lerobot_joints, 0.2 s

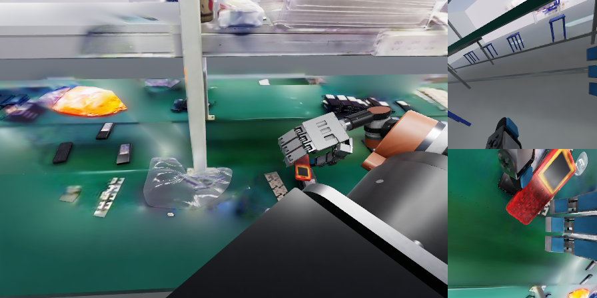R joints 92 -30 78 62 -31 86 -136, 334 -597 111, 32 -17 -93, -76 -64 -14, 39, tips -99 -60 140, -106 -121 140, -73 -126 132, -46 -142 128. L joints -53 -76 -135 92 -81 -107 13, 297 482 -146, 88 30 -38, 29 -95 -8, 144, tips -104 36 147, -157 205 127, -127 221 127, -95 235 127. Torso joints 483. Base. Head -40 43. Camera 112 -39 662, 56 -47 -68, -64 -77 0
{"right_j1.pos": 92.1, "right_j2.pos": -29.6, "right_j3.pos": 78.3, "right_j4.pos": 61.8, "right_j5.pos": -31.5, "right_j6.pos": 86.1, "right_j7.pos": -136.1, "right_grip.pos": 28, "right_thumb_x.pos": -98.6, "right_thumb_y.pos": -59.9, "right_thumb_z.pos": 139.5, "right_index_x.pos": -106.0, "right_index_y.pos": -121.3, "right_index_z.pos": 139.9, "right_middle_x.pos": -72.6, "right_middle_y.pos": -126.4, "right_middle_z.pos": 131.5, "right_ring_x.pos": -46.5, "right_ring_y.pos": -142.0, "right_ring_z.pos": 127.9, "left_j1.pos": -52.9, "left_j2.pos": -76.2, "left_j3.pos": -135.4, "left_j4.pos": 91.7, "left_j5.pos": -80.5, "left_j6.pos": -107.4, "left_j7.pos": 13.1, "left_grip.pos": 100, "left_thumb_x.pos": -104.4, "left_thumb_y.pos": 35.5, "left_thumb_z.pos": 147.1, "left_index_x.pos": -157.2, "left_index_y.pos": 205.0, "left_index_z.pos": 126.9, "left_middle_x.pos": -126.5, "left_middle_y.pos": 221.1, "left_middle_z.pos": 126.8, "left_ring_x.pos": -94.7, "left_ring_y.pos": 234.8, "left_ring_z.pos": 126.7, "t1.pos": 482.9, "forward.pos": 0.0, "left.pos": 0.0, "turn_left.pos": 0.0, "pan.pos": -39.9, "tilt.pos": 43.0}

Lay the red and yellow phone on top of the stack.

{"right_j1.pos": 95.0, "right_j2.pos": -28.4, "right_j3.pos": 75.0, "right_j4.pos": 60.3, "right_j5.pos": -32.6, "right_j6.pos": 93.9, "right_j7.pos": -137.5, "right_grip.pos": 27, "right_thumb_x.pos": -99.1, "right_thumb_y.pos": -60.5, "right_thumb_z.pos": 139.1, "right_index_x.pos": -106.0, "right_index_y.pos": -121.3, "right_index_z.pos": 139.9, "right_middle_x.pos": -72.8, "right_middle_y.pos": -126.8, "right_middle_z.pos": 131.7, "right_ring_x.pos": -46.7, "right_ring_y.pos": -142.5, "right_ring_z.pos": 128.2, "left_j1.pos": -52.9, "left_j2.pos": -76.2, "left_j3.pos": -135.4, "left_j4.pos": 91.7, "left_j5.pos": -80.5, "left_j6.pos": -107.4, "left_j7.pos": 13.1, "left_grip.pos": 100, "left_thumb_x.pos": -104.6, "left_thumb_y.pos": 35.5, "left_thumb_z.pos": 147.1, "left_index_x.pos": -157.1, "left_index_y.pos": 204.9, "left_index_z.pos": 127.0, "left_middle_x.pos": -126.9, "left_middle_y.pos": 221.6, "left_middle_z.pos": 126.4, "left_ring_x.pos": -94.6, "left_ring_y.pos": 234.5, "left_ring_z.pos": 126.8, "t1.pos": 482.9, "forward.pos": 0.0, "left.pos": 0.0, "turn_left.pos": 0.0, "pan.pos": -39.9, "tilt.pos": 42.9}
